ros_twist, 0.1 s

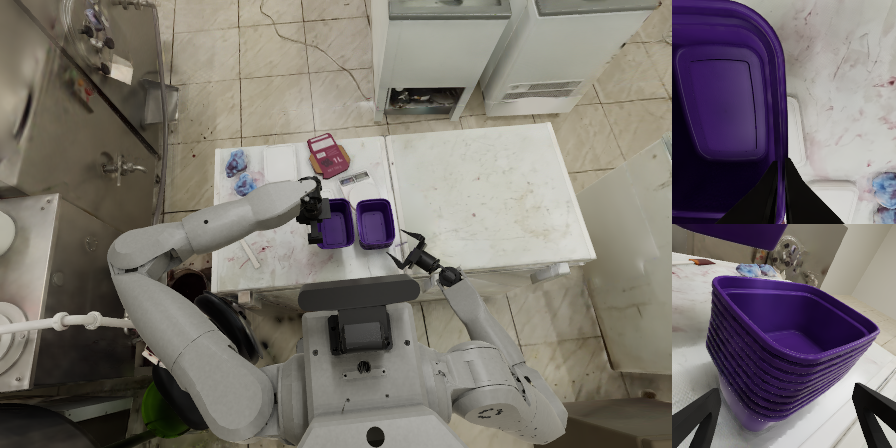R 421 -197 104, 67 73 -13, 72 -60 33, 89. L 479 76 238, -1 0 -100, -2 100 0, 5. Camera 62 35 1331, 34 -2 -94, -9 -100 -1

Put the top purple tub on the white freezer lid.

right_twist: {linear: {x: -0.049, y: -0.061, z: -0.005}, angular: {x: 0.00, y: 0.00, z: 0.00}}
right_gripper: {position: 0.090}
left_twist: {linear: {x: -0.050, y: 0.131, z: -0.052}, angular: {x: -0.09, y: 0.02, z: -0.06}}
left_gripper: {position: 0.000}
